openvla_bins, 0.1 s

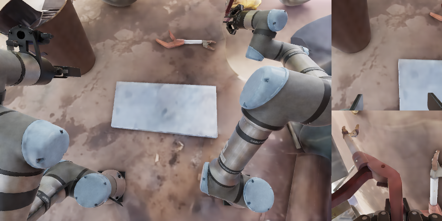R 320 -477 918, -35 -44 83, -17 90 40, 19. L -334 -123 580, 0 -15 99, 100 0 0, 88. Camera 920, -1 -34 -94

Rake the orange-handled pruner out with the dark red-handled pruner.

137 131 132 133 131 129 0 128 128 128 128 128 128 255
